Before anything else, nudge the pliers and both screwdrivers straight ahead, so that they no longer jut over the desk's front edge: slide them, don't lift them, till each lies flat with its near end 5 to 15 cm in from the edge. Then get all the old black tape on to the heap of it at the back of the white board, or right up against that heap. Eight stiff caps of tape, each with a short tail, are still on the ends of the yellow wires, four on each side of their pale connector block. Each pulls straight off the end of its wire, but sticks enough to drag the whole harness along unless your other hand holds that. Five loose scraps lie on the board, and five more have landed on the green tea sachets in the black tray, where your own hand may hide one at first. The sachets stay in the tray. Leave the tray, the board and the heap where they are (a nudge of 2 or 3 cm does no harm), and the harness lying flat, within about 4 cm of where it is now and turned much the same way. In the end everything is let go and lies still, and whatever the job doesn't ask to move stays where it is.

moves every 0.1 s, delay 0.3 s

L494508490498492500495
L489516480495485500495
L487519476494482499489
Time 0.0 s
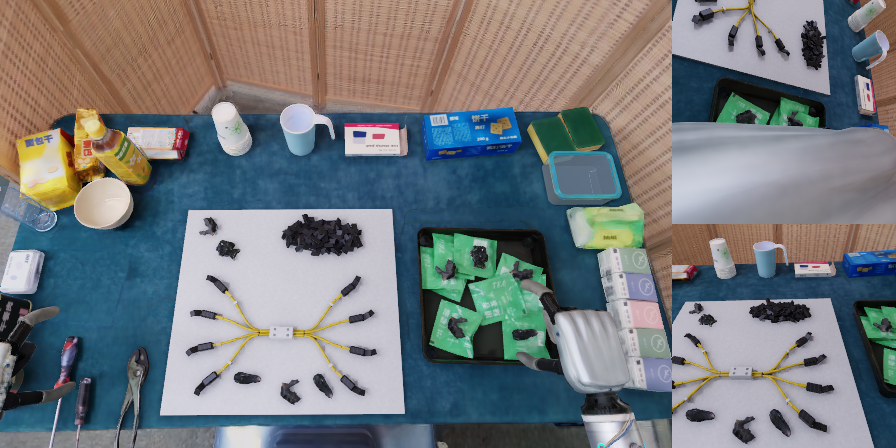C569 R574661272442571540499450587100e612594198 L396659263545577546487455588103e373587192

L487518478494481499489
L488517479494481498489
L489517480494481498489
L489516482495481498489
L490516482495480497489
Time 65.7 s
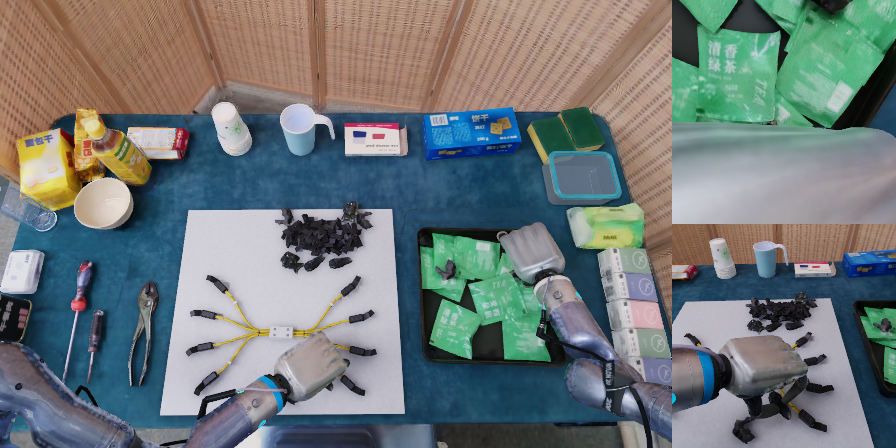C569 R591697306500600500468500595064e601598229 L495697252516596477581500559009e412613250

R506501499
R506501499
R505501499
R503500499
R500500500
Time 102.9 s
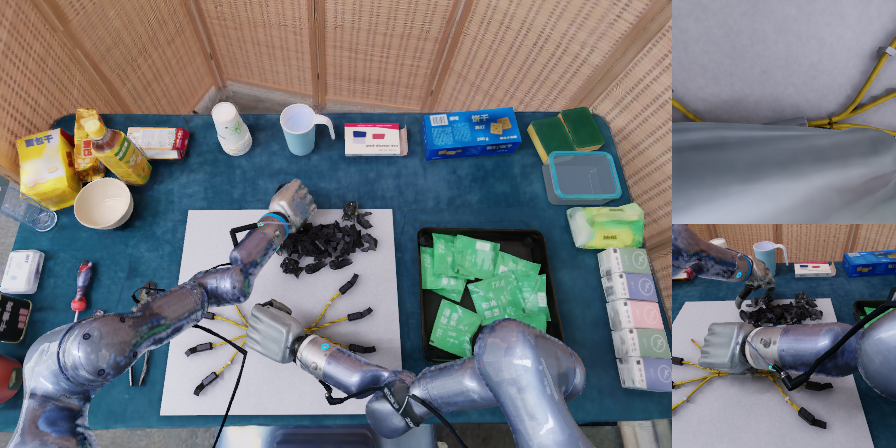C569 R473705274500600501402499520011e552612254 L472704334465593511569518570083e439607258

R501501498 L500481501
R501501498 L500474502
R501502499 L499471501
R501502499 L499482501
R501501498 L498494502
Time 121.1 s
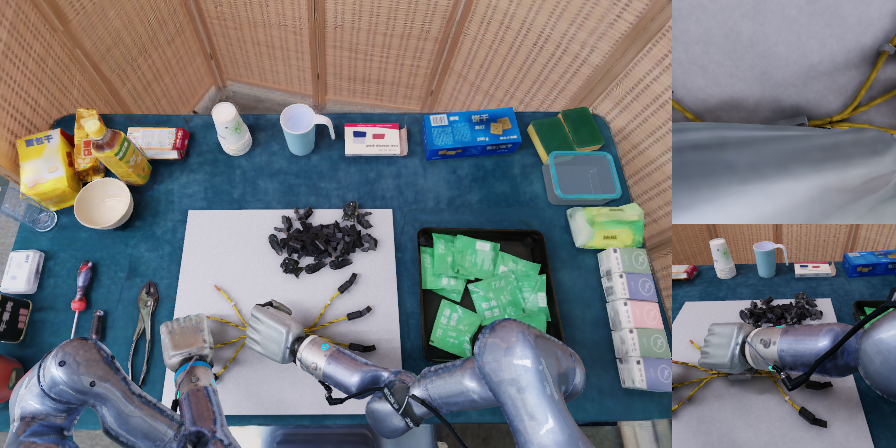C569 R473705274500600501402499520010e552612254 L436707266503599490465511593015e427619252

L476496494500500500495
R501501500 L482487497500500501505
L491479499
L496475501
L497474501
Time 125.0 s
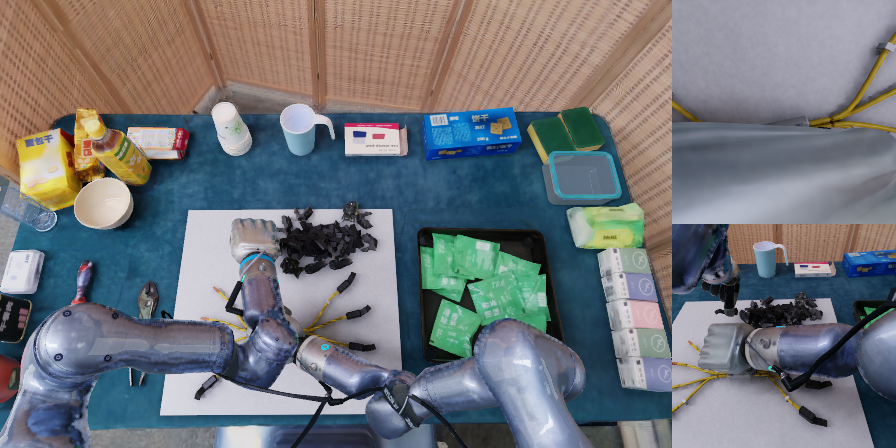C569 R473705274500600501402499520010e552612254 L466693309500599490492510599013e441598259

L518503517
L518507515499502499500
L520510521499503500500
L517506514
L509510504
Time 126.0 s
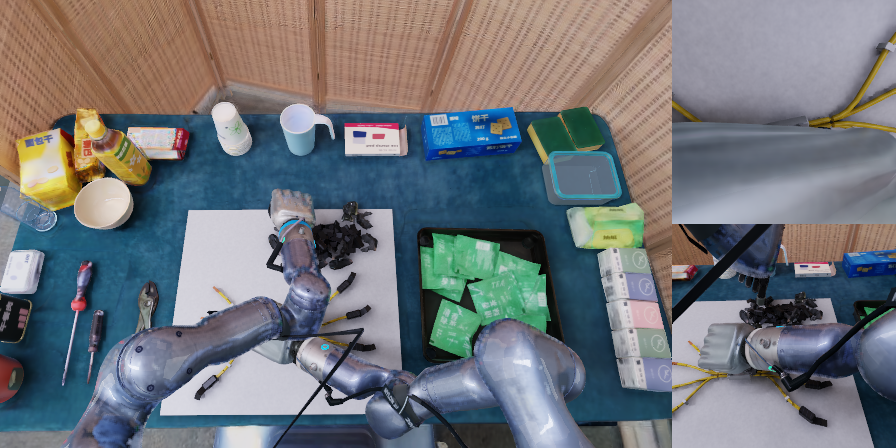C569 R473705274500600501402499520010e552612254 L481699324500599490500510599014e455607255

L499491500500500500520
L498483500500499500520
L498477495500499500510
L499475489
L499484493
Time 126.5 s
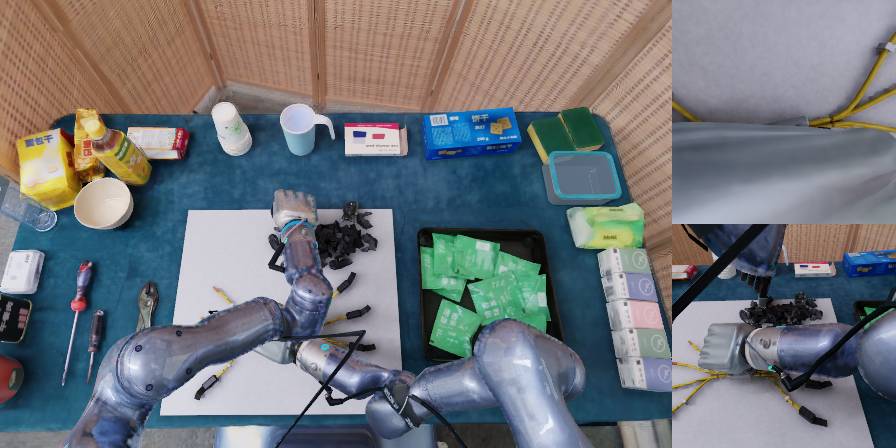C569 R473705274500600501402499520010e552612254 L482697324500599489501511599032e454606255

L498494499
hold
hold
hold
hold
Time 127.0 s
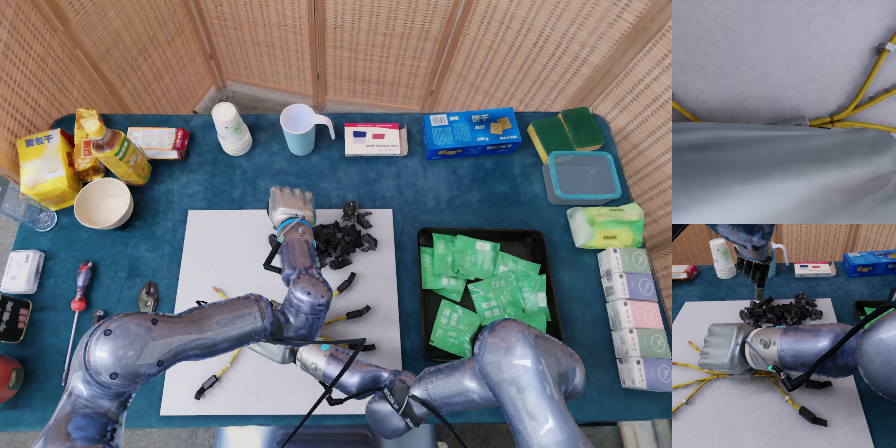C569 R473705274500600501402499520010e552612254 L482689321500599489500511599036e451599258

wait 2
L487499493500497501500
L474498486499494502500
L477499491499495503500
L477498491499494503500
L473498485498493503500
L476499488498494503500
L478500487498493503500
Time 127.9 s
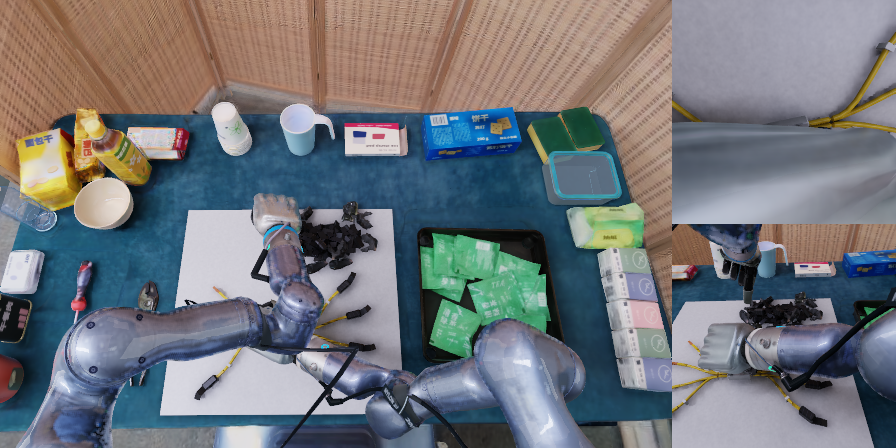C569 R473705274500600501402499520010e552612254 L474689317498599488493512599036e448597259

L475500481497492503500
L479500485498494503500
L482500482498493503496
L482502474497491503500
L485502479497493502500
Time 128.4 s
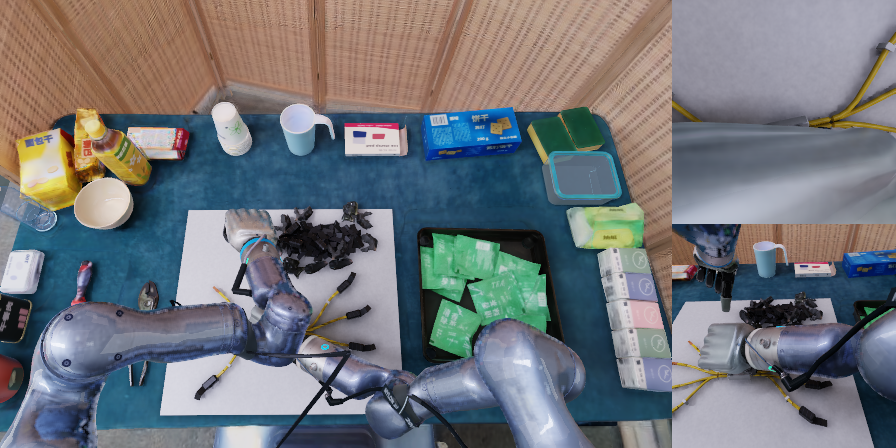C569 R473705274500600501402499520010e552612254 L462688309495599484480515597036e444595259

L486502479497494502500
L484503474497492503500
L487503478497493503500
L488503477497493503500
L485503472496491503500
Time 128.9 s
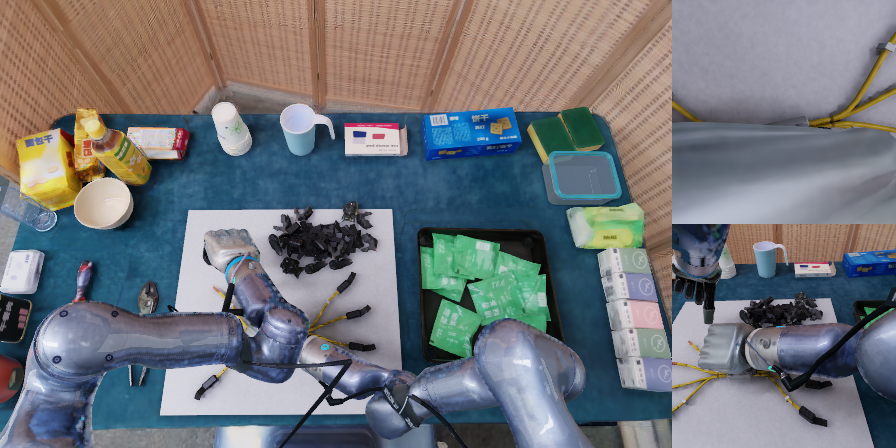C569 R473705274500600501402499520010e552612254 L454689298493598479467518593036e443596259

L487503477496493502500e493508500
L487503478497494502500e492508500
L484504473496492502500
L488503477496494502500
L491503476497493502500
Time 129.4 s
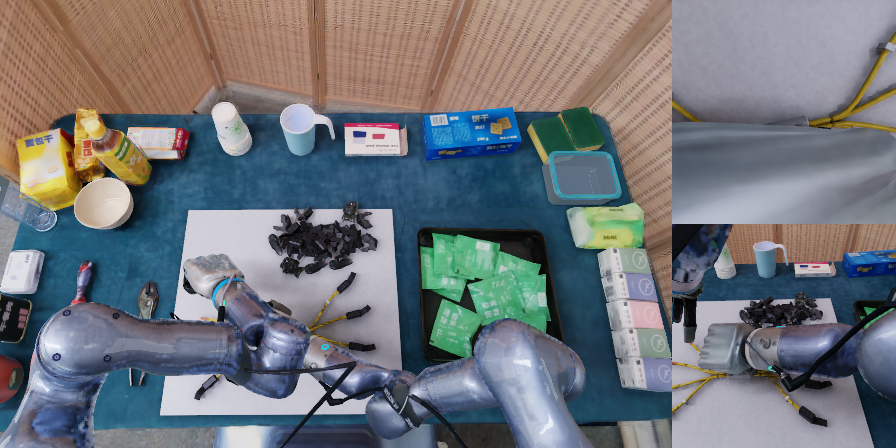C569 R473705274500600501402499520010e552612254 L447690287492596473454521586036e442598259

L491505469496492501500
L492505474496494501500
L496505475496494502500
L500507469496493502500
L500506475496494501500
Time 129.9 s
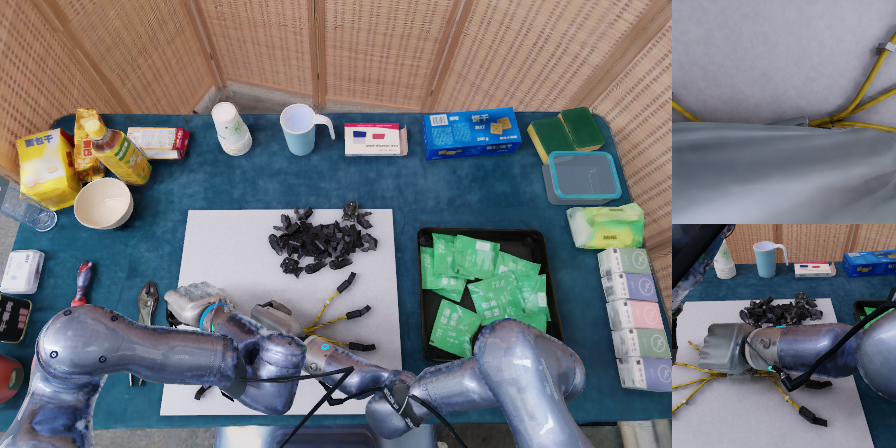C569 R473705274500600501402499520010e552612254 L441692274494594466442524578036e440601259

L500505475497495501500
L501507469497493501500
L501506473496495501500
L500511480497496501500
L500518481497495501500
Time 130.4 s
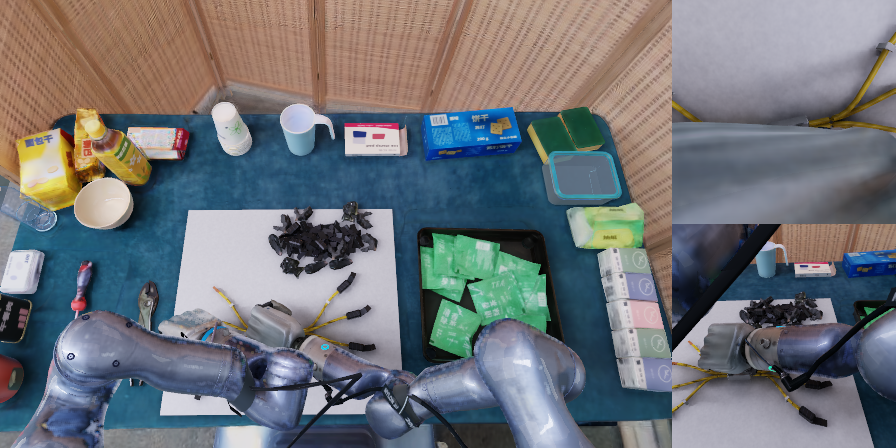C569 R473705274500600501402499520010e552612254 L440694261496592461433526570036e442606258

L500520486497497500500e508509496
L500517496e507504498
L501513500
L502512499
L501510500500500500495
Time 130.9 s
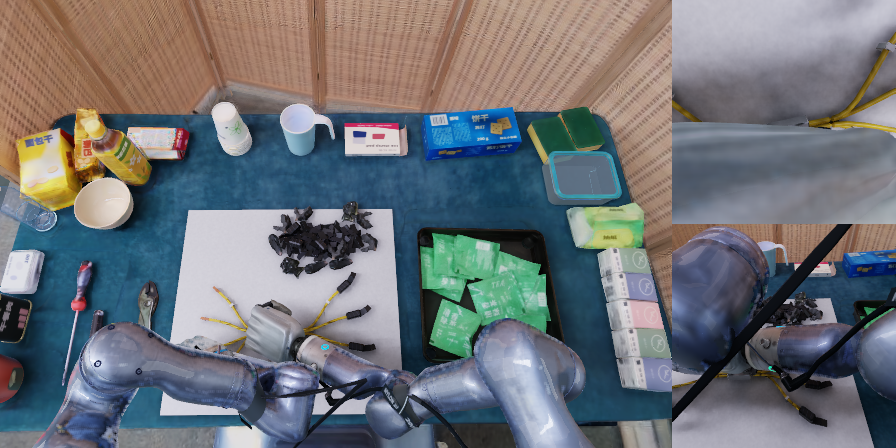C569 R473705274500600501402499520010e552612254 L440701251498590456428529563036e444612256

L500509500500500500495
L500506500500500500489
L501503500500500500489
L501502500500500500489
L500501500500500500490
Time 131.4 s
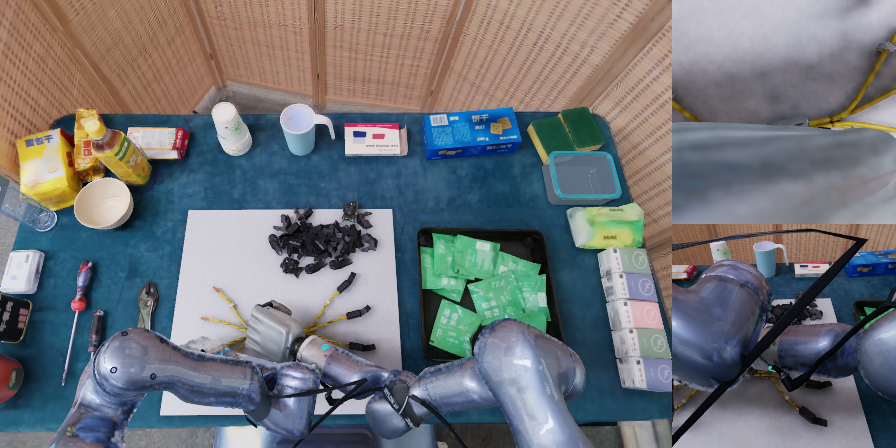C569 R473705274500600501402499520010e552612254 L440706251498590456428529563030e446614255

L495500494500501499492
L489500489500501499495
L484499484499500500495e491497502
L482497483499500501495e491497502
L487488487499500501505
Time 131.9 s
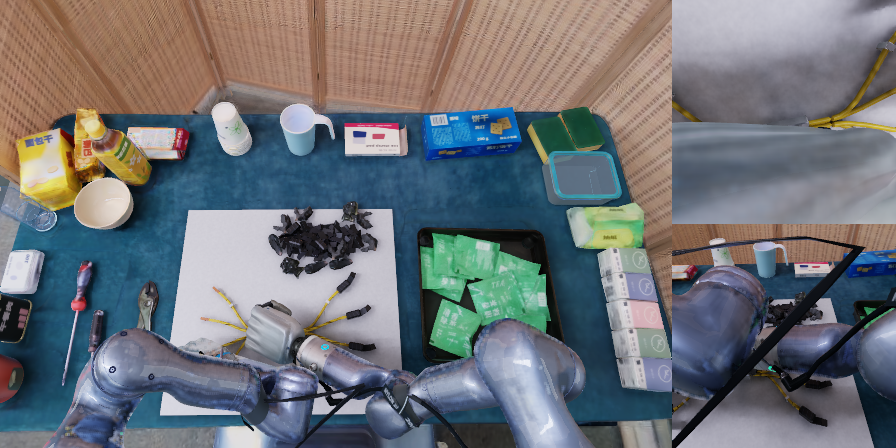C569 R473705274500600501402499520010e552612254 L440707251499590457428529563014e445614255

R502501500 L492479493
R502501500 L497476499
L498475499
L499485500
L500495500
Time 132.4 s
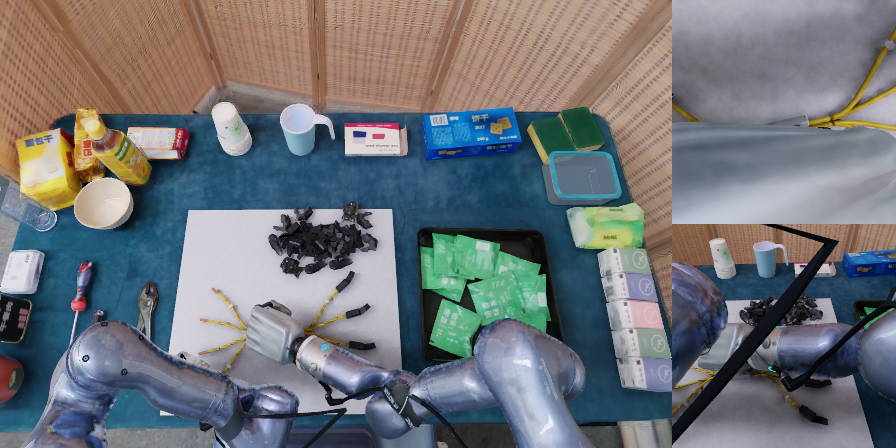C569 R473705274500600501402499519010e552612254 L434702244498590456428529563014e440611256

hold
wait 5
L502498515500505500500
L505496530500509500500
L504497524501506500500
L504497522501507500500
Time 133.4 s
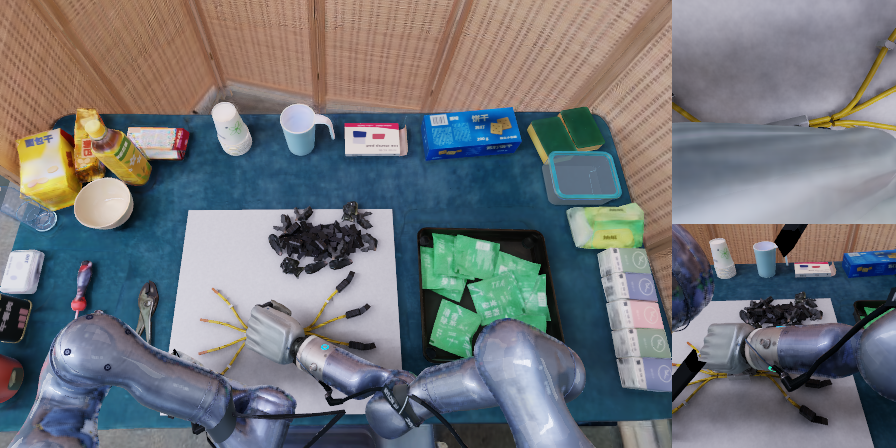C569 R473705274500600501402500519010e552612254 L433696244498590457428529563014e439607258

L505496530500510500500
L504497526502507499500
L505498525501508499500
L506497530500512500500
L506497526502508499500
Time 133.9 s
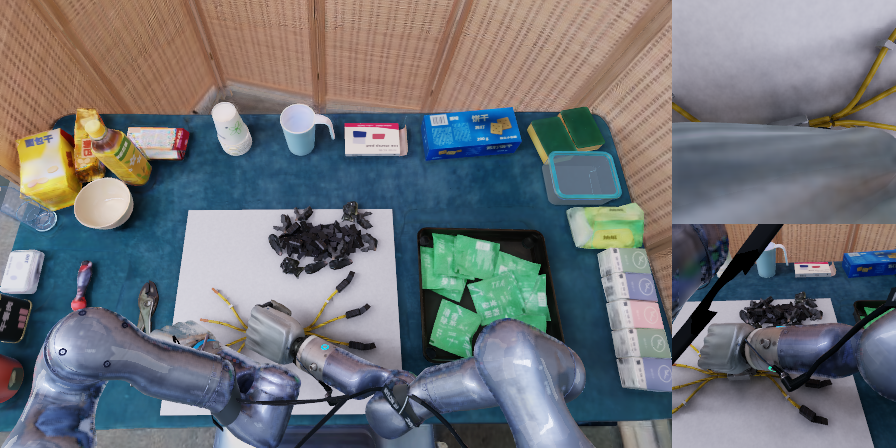C569 R473705274500600501402500519010e552612254 L435694257490589456439530573014e440602259

L508498523501509500500
L511498529500513500500
L510498525501509499500
L512499523501509499500
L517499527500513500500
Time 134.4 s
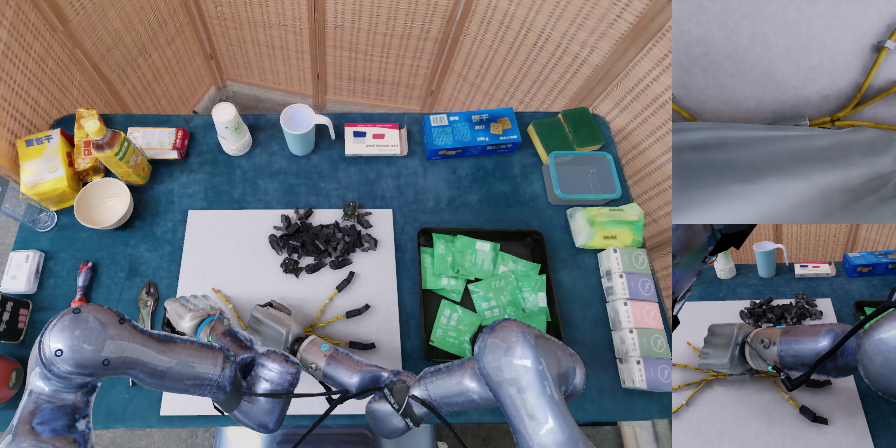C569 R473705274500600501402500519010e552612254 L439693270483589459454530584014e442599259

L514499522501509500500
L514500521501509499500
L517501525500514500500
L515500520501510500500
L514500521501510500500
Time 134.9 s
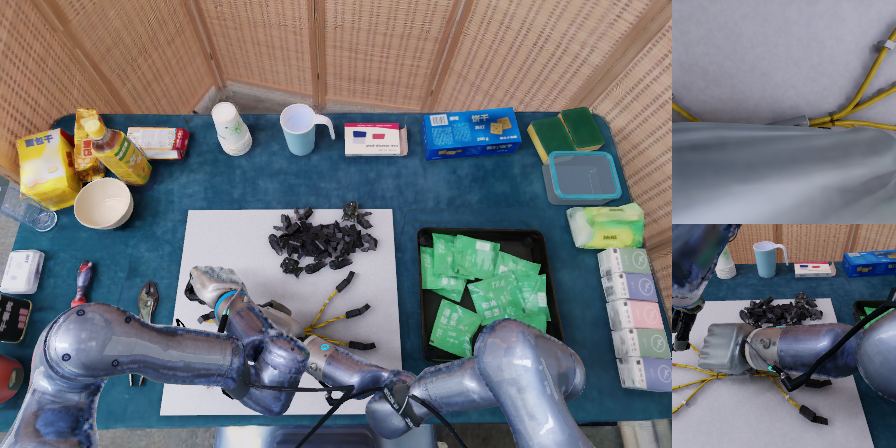C569 R473705274500600501402500519010e552612254 L446692282476590463470529591014e444596259

L518501525500514500500e500501500
L515500520500510499500
L515500519500509499500
L517500526500513500500
L514500521501510499500
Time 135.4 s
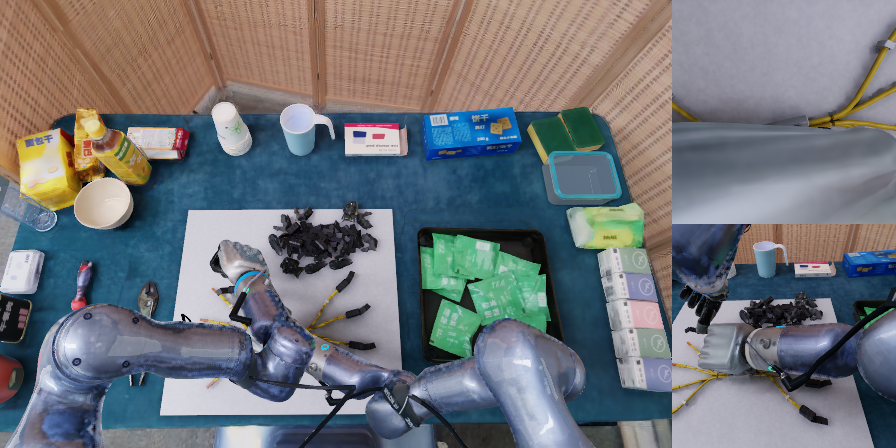C569 R473705274500600501402500519010e552612254 L454692293468590469490529595014e446596259

L515501519501510499500
L519500525500513500500
L516499520500509500500
L518501517500509499500
L523503520500513500500
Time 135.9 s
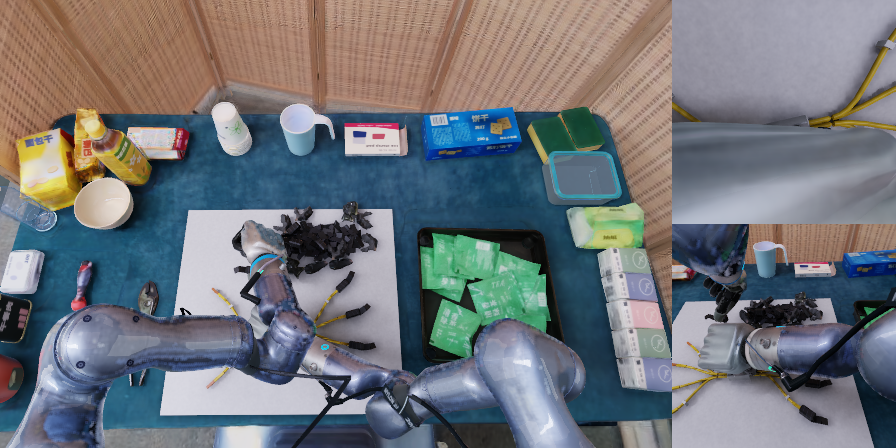C569 R473705274500600501402500519010e552612254 L461692303463590476509530595014e447596259

L518502516501510500500
L520503513500509499500
L526504517500512500500
L521503513500508499500
L522504510500508499500
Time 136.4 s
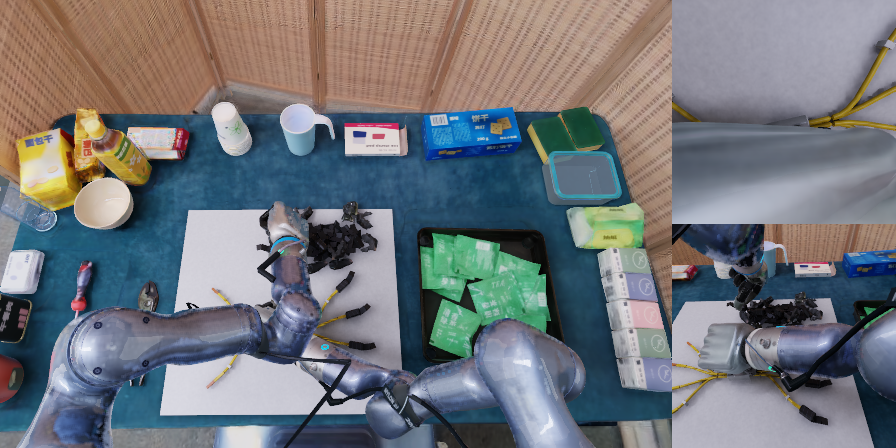C569 R473705274500600501402500519010e552612254 L471693312459590483526529592014e450597258

L527504514500511500500
L523503510500508500500
L522506509500506499500
L525509513500507500500
L519507507500505499500
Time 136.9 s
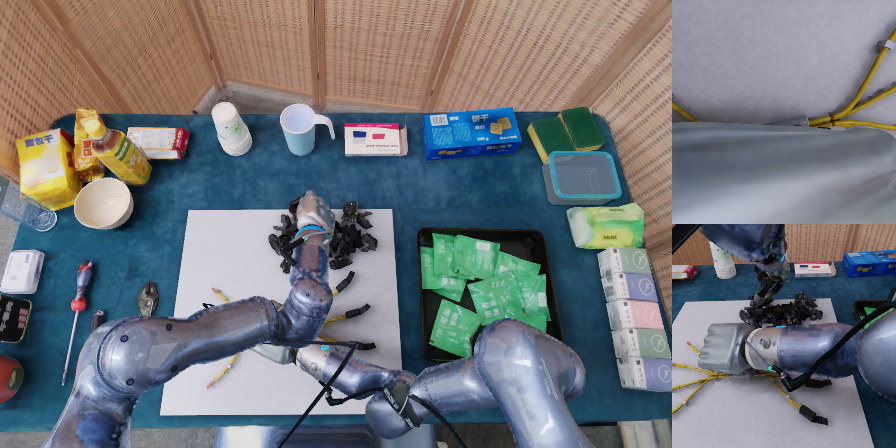C569 R473705274500600501402500519009e552612254 L483694319457590490542529586014e454600257

L511510502
L505513503
L504509501499500500518
L503503499499500500518
L501499500500500499508
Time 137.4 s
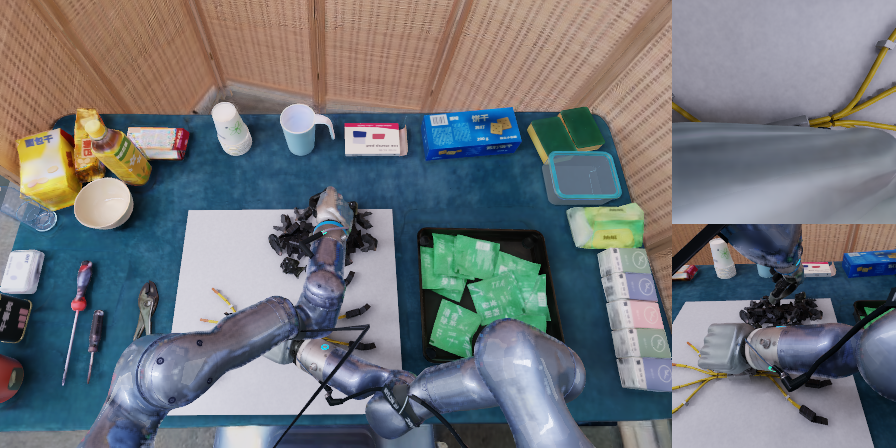C569 R473705274500600501402500519009e552612254 L491698324456590494547529583014e460606253

hold
L498490502501500501519
L498483501500500501519
L496476497500500500511
L493474492500500500505
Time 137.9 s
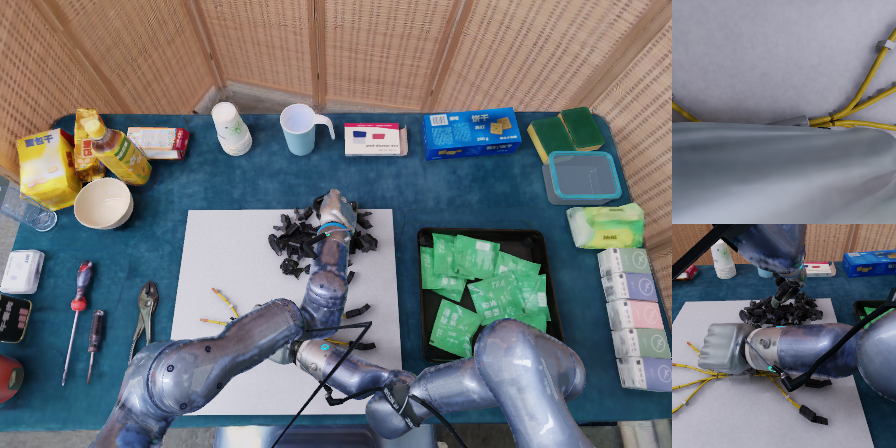C569 R473705274500600501402500519009e552612254 L492699323457590493548529583025e461607253

L493483496
L495494501
hold
hold
hold
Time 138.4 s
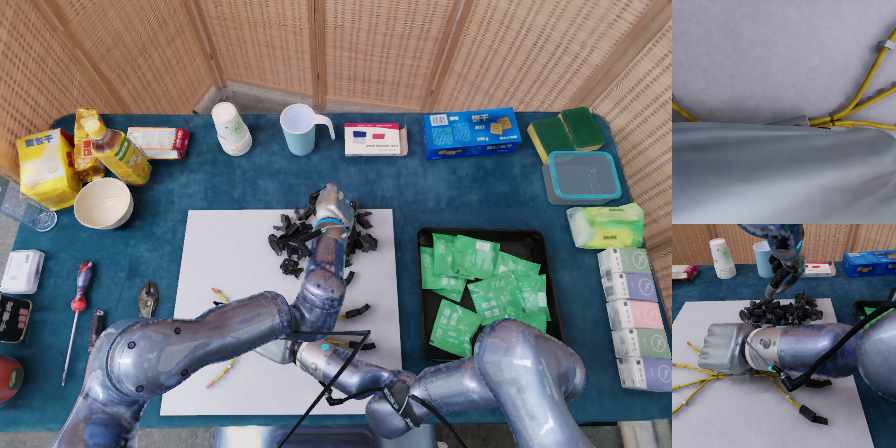C569 R473705274500600501402500519009e552612254 L491690321457590493548530583037e457598256

hold
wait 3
R501496500 L485500497502504499496
R501490500 L471501494503508497500
R500491501 L475500499502506500500
R509491510499505504508 L477498499502507500495
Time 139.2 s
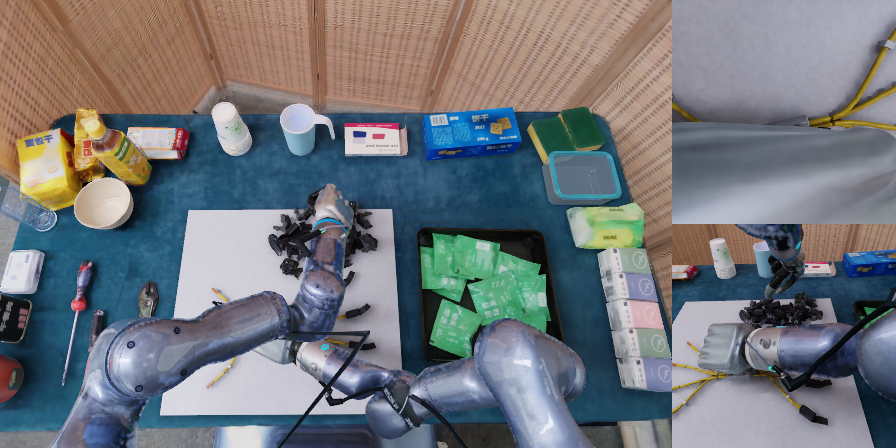C569 R473705274500600500402500520009e553612254 L490690320457590494549529582037e455597257

R519490518497509507508 L474500492502510497495
R516491517499507505500 L474500496502507499500
R516492517499508505511 L477500493503508499493
R520491519497511508511 L477502485503512496495
R517492518499509506508 L478503489502508498500
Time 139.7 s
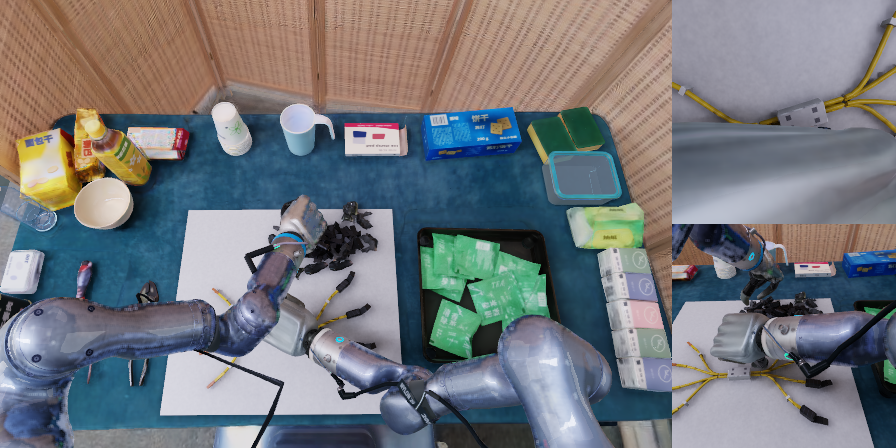C569 R479702277496600496404497527011e559610254 L476691317460592502560524576034e436593260

R517493519500509506513 L482501487502508498492
R521492521499512509512 L484503477502512496495
R519494519500510506507 L484504483501508498500
R518494519500509506500 L490504481502508498491
R521494521499511509500 L492505473502512495490
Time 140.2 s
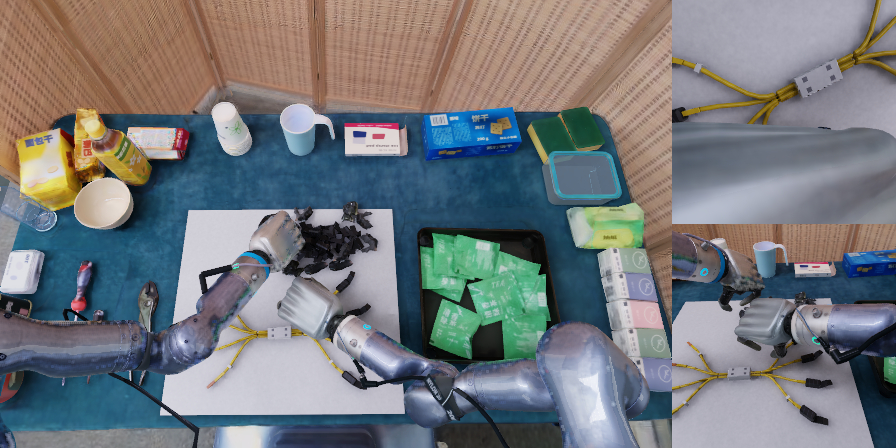C569 R488700284484598492410489543025e568612251 L466692310467594511573518566022e417595256

R519495520501509506500 L492506477501509497500
R518496519502507505500 L496503480502509498500
R522496521501509508500 L502505471502512496500
R520498518502507505500 L499506477501509497500
R507497509502502501500 L507504479501509497500
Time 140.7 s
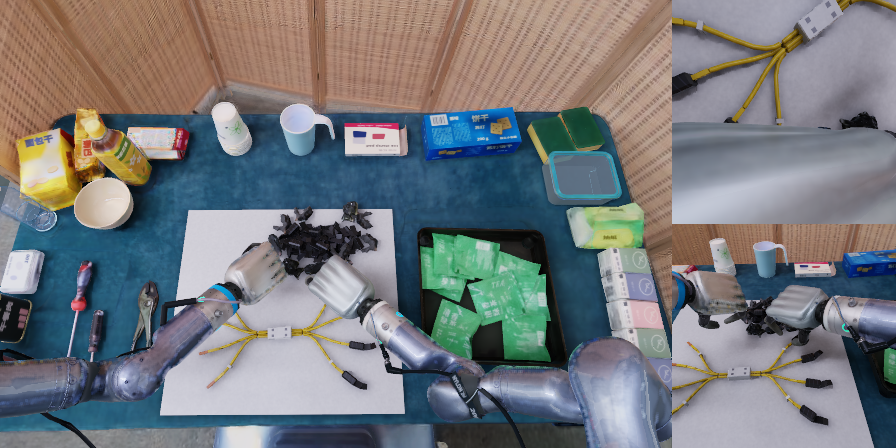C569 R498699292472596494420481557026e576614246 L461694299474595518584512553013e399601247

R498496503 L513505475501511496500e489512484
R498496503 L509506479500508498500
R499496503 L510505483501508498500
R498496503 L515504481501508497500
R499497502 L514506481501508498500
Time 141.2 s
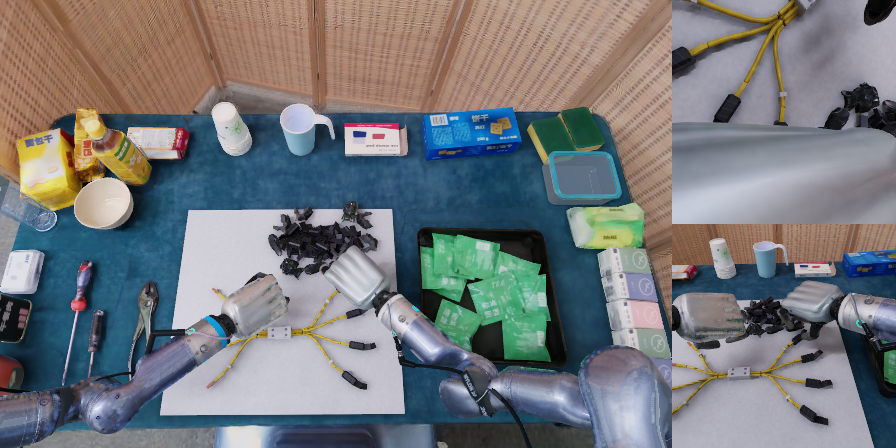C569 R504700296467594496426477563027e578616244 L464697286485596523592506538013e390607237

R499498501 L511506486500506498500
L508507489501506499500
L507507490501505499500
L505506493500503499500
L504504495500502499500
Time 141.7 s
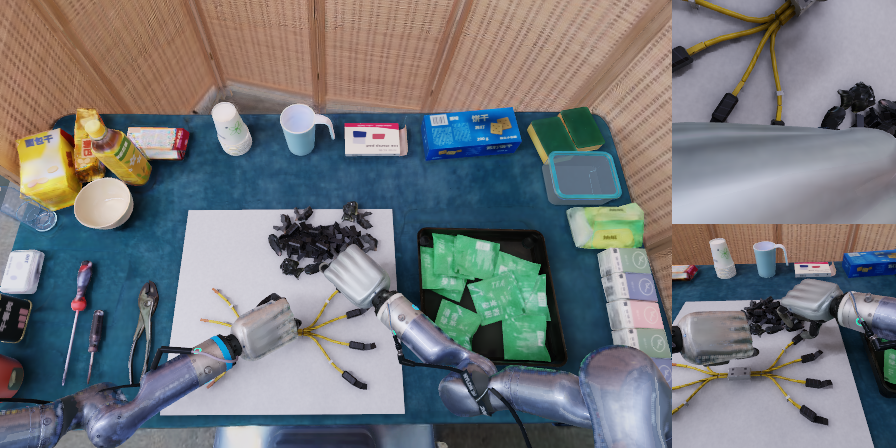C569 R503699297467594496426476563027e578616244 L470700277492597525596501527013e389611234

L502502498
L501503500
L500505502
L500505501
L500505501
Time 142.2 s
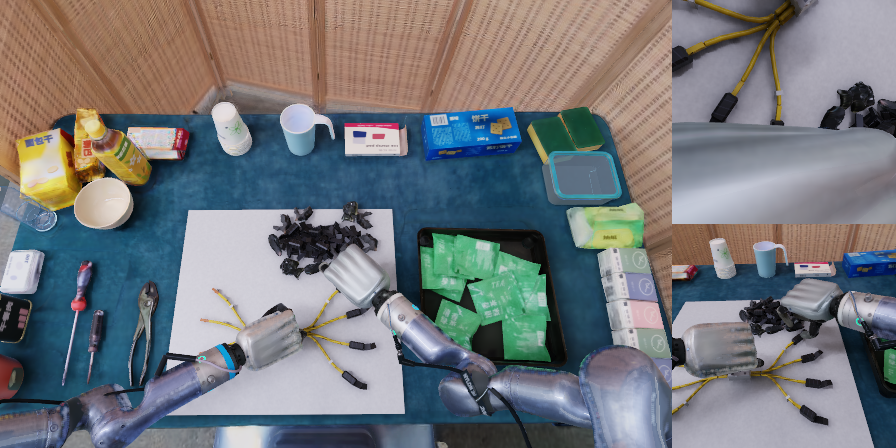C569 R503699297467594497426476563027e578616244 L472702274495597525597500523013e390614233

L501506501
L501504501
L499503499
L498503498
L498503498
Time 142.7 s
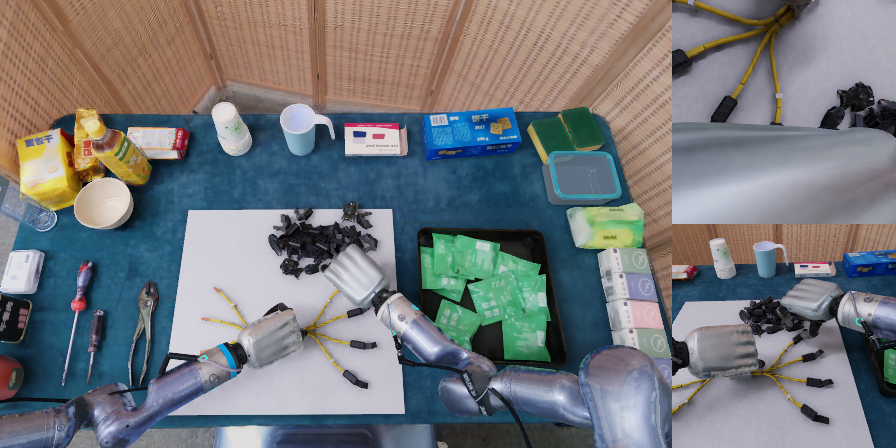C569 R503699297467594497426476563027e578616244 L473704275495597526597499523013e391615233

L498503498
L498503498
L498503498
L498503498
L498503498
R502503501501499494500 L498503498
R503505502501498487500 L499503498
R501506501501498485500 L499503498
R500506500501497485500 L498503498
R500509498501496486500 L498503498
R500511498501496486500 L498503498
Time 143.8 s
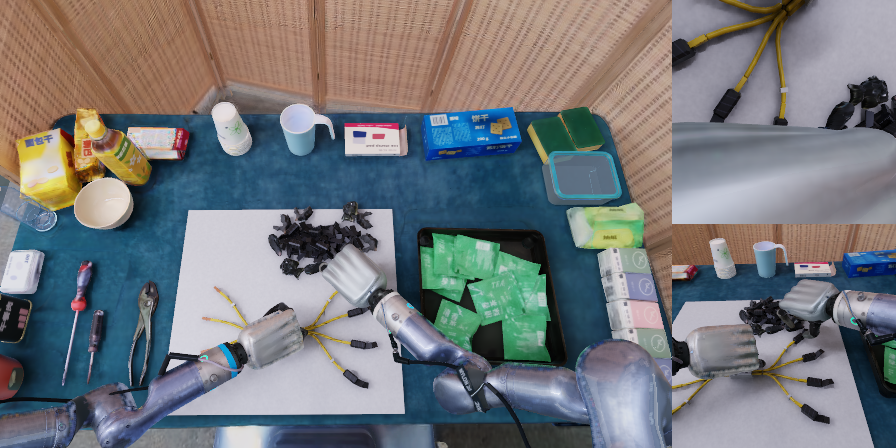C569 R504700298476597498423482561027e577614246 L473704275495596526597499523013e391615233

R500513498500498492500 L498503498
R498513498 L499503498
R502511500500500499495 L499503498
R502508499500500499495 L498503499
R501506499499500500489 L498503499
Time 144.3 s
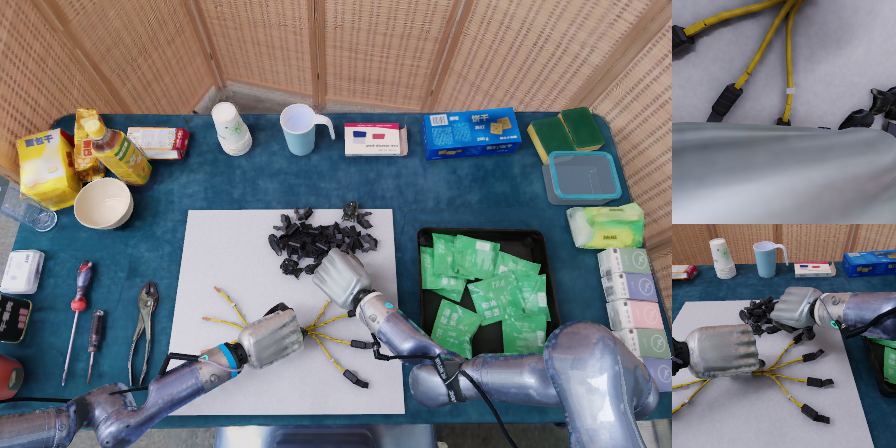C569 R504705298499600500417499556027e569611251 L473704275495596526597499523013e391615233

R501504500499500500489 L498503498
R501502500500500500490 L498503498
R501501500500500500493 L498503499
R504501495500504500495 L498503499
R507501491500508500495 L498503498
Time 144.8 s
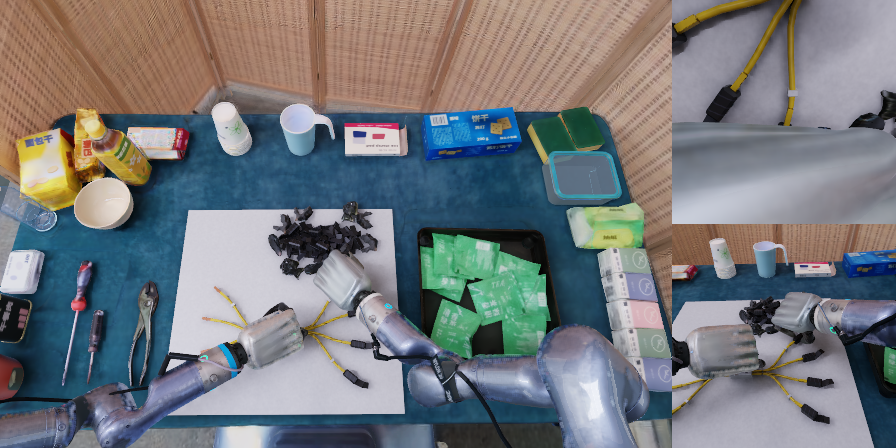C569 R504707298500600500417500556016e568613250 L473704275495597526597498523013e391615233

R510501498499506500495 L498503499
R513501507499502500505 L498503499
R518499515 L498503499
R521498518 L498503499
R514488513 L498503499
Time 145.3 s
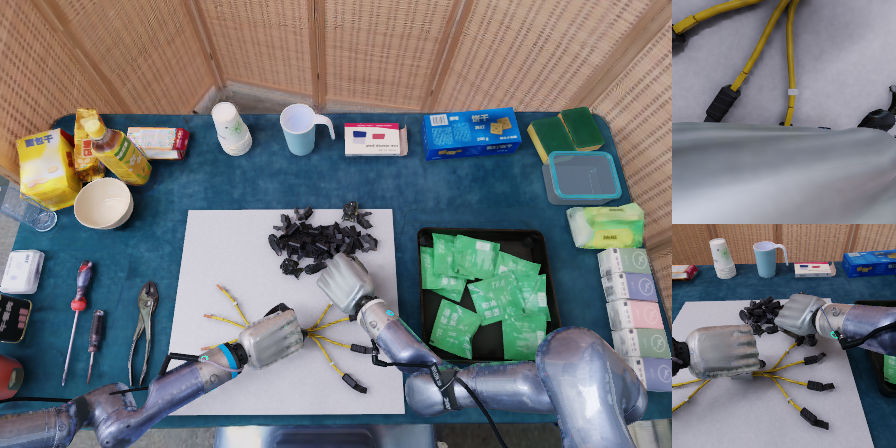C569 R506707296499600500421499562013e568614250 L473704275496597526597498522013e391615233

R508479508 L498503499
R502475503 L498503499
R501475501 L498503499
R500484501 L498503499
R500494501 L498503499
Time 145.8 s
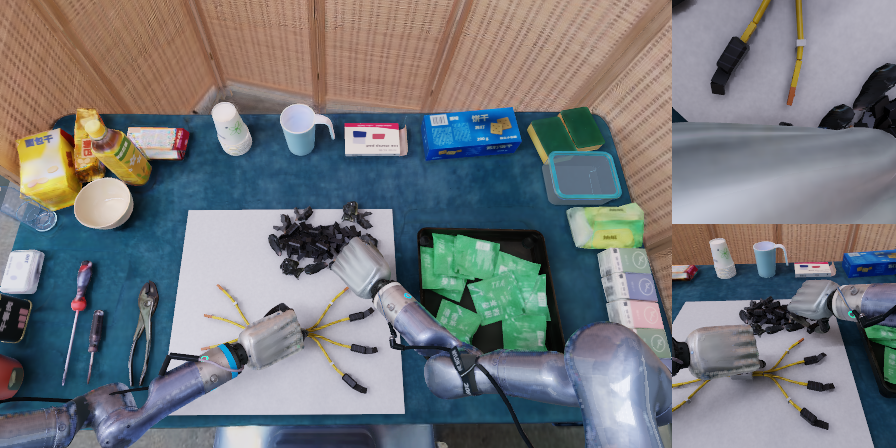C569 R513703302500600500422500562013e573608250 L473704275495596526597499522013e391615233

L498503499
L498503499
L498503499
L498503499
L498503499
L498503499
R496498514500502500500 L498503499
R491495527500504500500 L498503499
R488495536501505501500 L498503499
R487500535501505501500 L498503499
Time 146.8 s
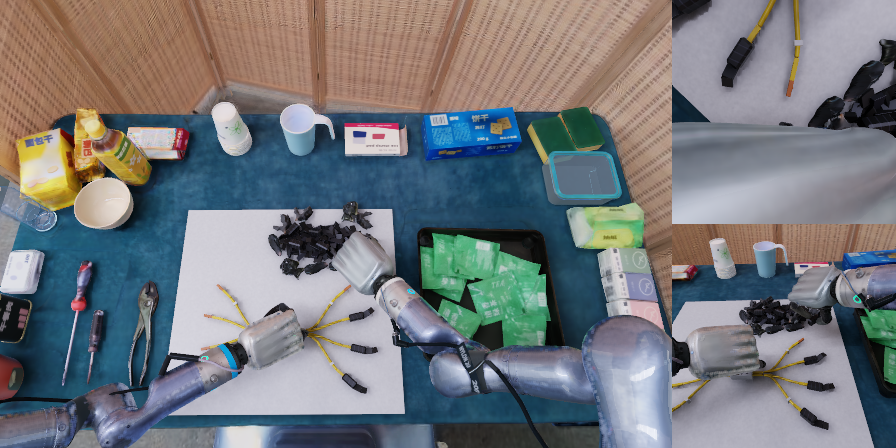C569 R513697303500600499422500562013e573602251 L473704275495596526597499522013e391615233

R492502522500504500500 L498503499
R492506520500503500500 L498503499
R492512524500504500500 L498503499
R494514518500503500500 L498503499
R497515507 L498503499
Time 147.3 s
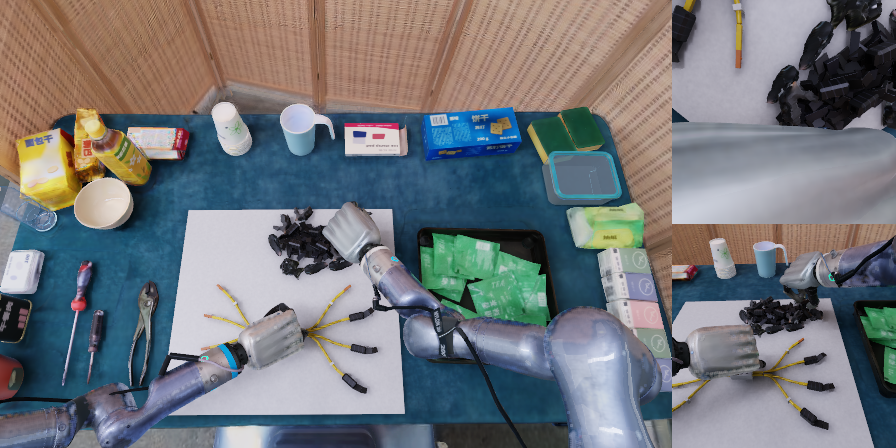C569 R509696318500600500427500568013e565603254 L473704275495596526597499522013e391615233

R499510501500501500518 L498503499
R500503500500501500518 L498503499
R500499501500500500510 L498503499
R500498501500500500505 L498503499
R500490501501500500520 L498503499
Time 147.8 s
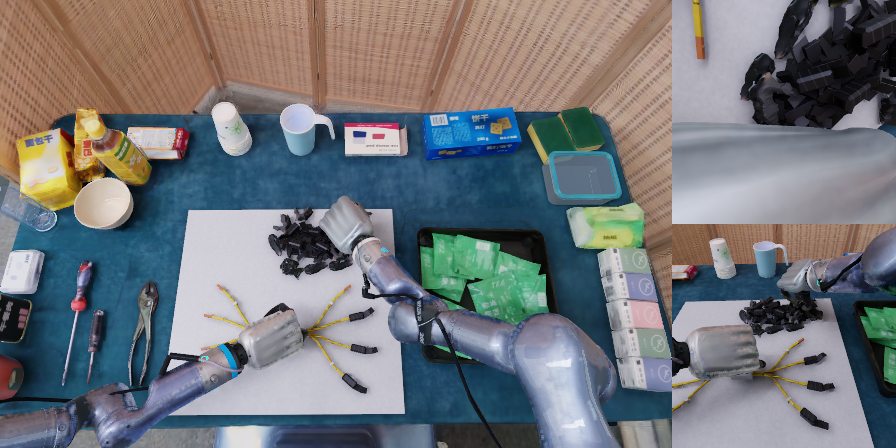C569 R507702323500600500429500571017e559609254 L473704275495596526597499522013e391615233

R500483501501500500519 L498503499
R504477497500500500510 L498503499
R509474492 L498503499
R507484495 L498503499
R503495499 L498503499
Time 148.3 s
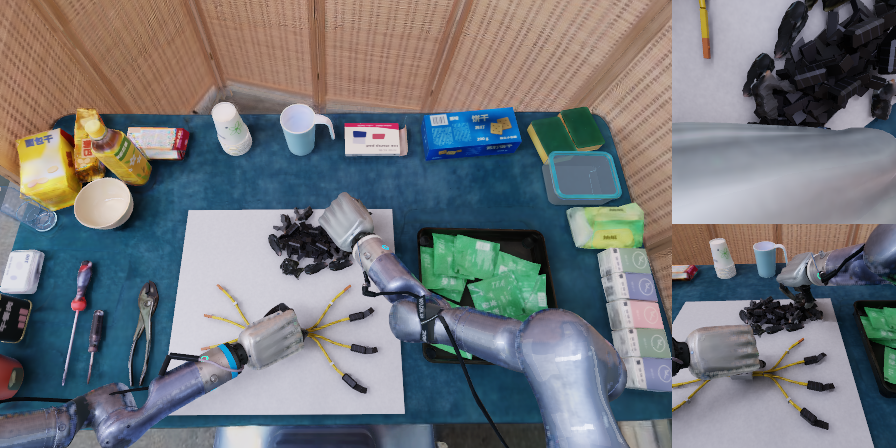C569 R507697323500600500429500571036e560606255 L473704275495596526597499522012e391615233

L498503499
L498503499
L498503499
L498503499
L498503499
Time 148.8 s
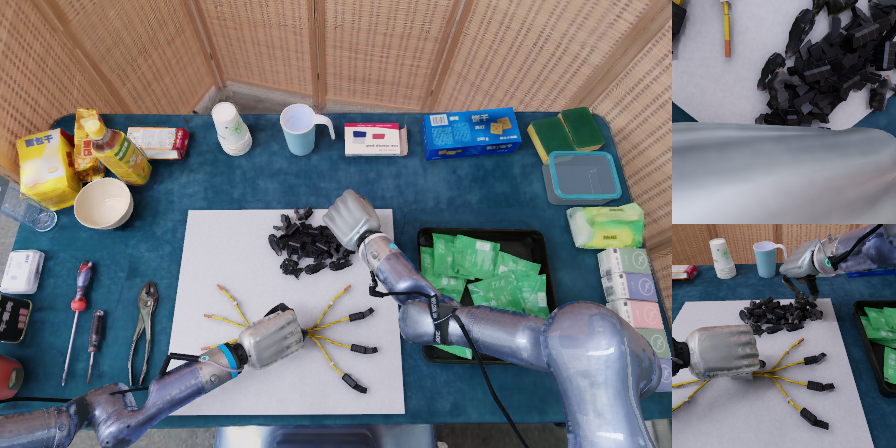C569 R509692321500600500429500571036e563599255 L473704275495596526597499522012e391615233

L498503499
R500500486499504501500 L498503499
R500500472498508503500 L498503499
R500502464496510504496 L498503499
R501502464496511505500 L498503499
R500501479498506503500 L498503499
R499503477498506503500 L498503499
R501503470497510505500 L498503499
R499504476497507504500 L498503499
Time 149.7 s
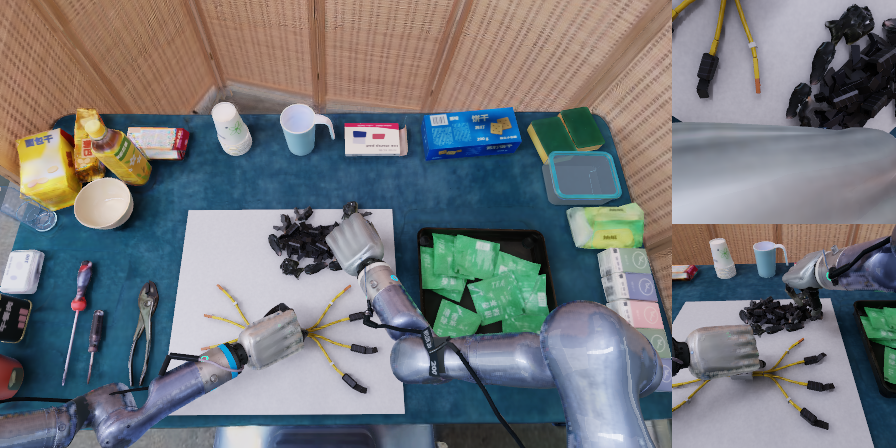C569 R510693308494600496440500580036e563599255 L473704275495596526597499522012e391615233

R499504478498508504500 L498503499
R500504472498511505500 L498503499
R498505476497507504500 L498503499
R498505478498507504500 L498503499
R500507473498510505500 L498503499
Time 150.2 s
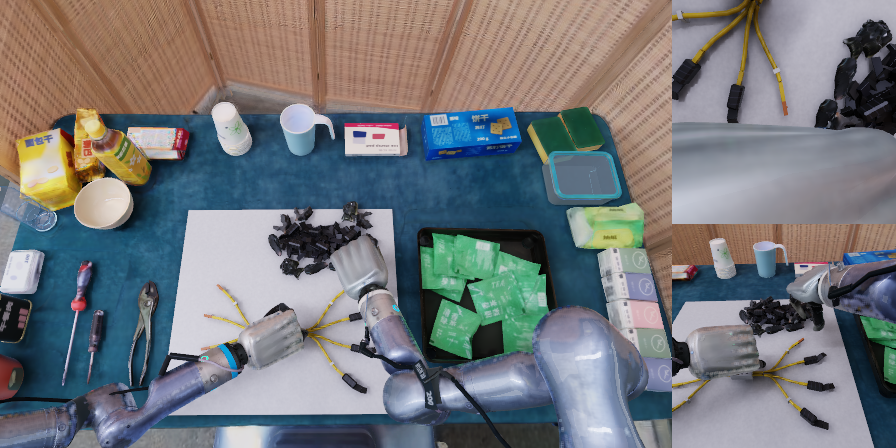C569 R510694296487599494452499588036e563604254 L473704275495596526597499522012e391615233

R498507477498506504500 L498503499
R499510487499505503500 L498503499
R500516489499506504500 L498503499
R500521490499504502500 L498503499
R500518498 L498503499
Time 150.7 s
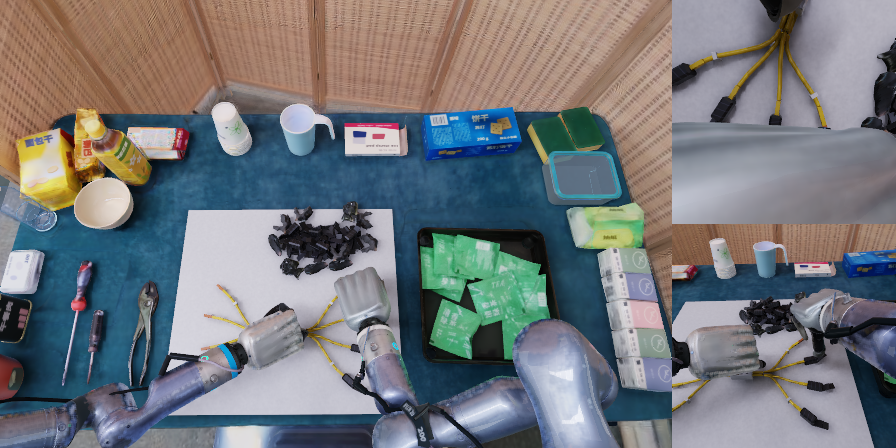C569 R510698284480598492463500593036e561614252 L473704275495596526597499522012e391615233

R500513501 L498503499
R500511500 L498503499
R500508500500500501495 L498503499
R500507500500500501495 L498503499
R500504501500500500489 L498503499
